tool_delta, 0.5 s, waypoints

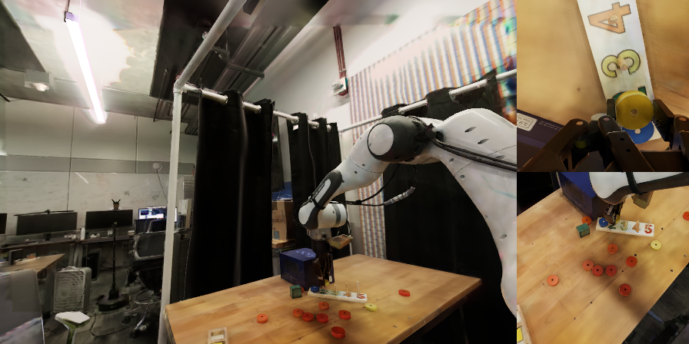R 247 325 892, 0 100 1, -66 1 -75, 35. Camera 379, 1 -14 99, 100 5 0

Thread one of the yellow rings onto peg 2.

R502501501500500500465
